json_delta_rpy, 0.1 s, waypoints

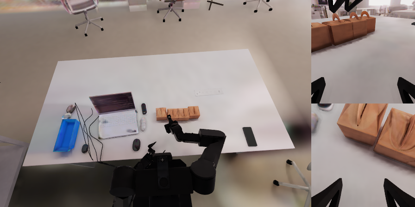R 398 -95 142, 52 20 -83, 34 -94 -1, 58. L 240 -4 58, 68 -73 -10, -73 -68 0, 99. Camera 11 21 1311, 45 -1 -89, -6 -100 -2

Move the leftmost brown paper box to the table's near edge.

{"right": {"position": {"x": 49.2, "y": 21.3, "z": 9.6}, "rotation": {"roll": -0.4, "pitch": -0.9, "yaw": -4.2}, "grip": 0.60}, "left": {"position": {"x": -0.1, "y": -0.2, "z": 0.0}}}
